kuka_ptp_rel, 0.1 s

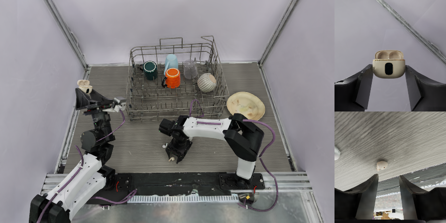R joints 61 105 68 -54 -7 94, 105 -3 36, -12 5 -99, -54 -84 3, 39. L joints -22 40 19 58 -31 81, 259 323 376, 83 21 52, 56 -39 -73, 54. Camera -172 10 941, 51 2 -86, -1 -100 -3

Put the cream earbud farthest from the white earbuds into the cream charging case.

R: PTP_REL {A1 0.14, A2 0.02, A3 -0.29, A4 0.23, A5 0.20, A6 0.55}
R: GRIP(39.7)
L: GRIP(42.8)
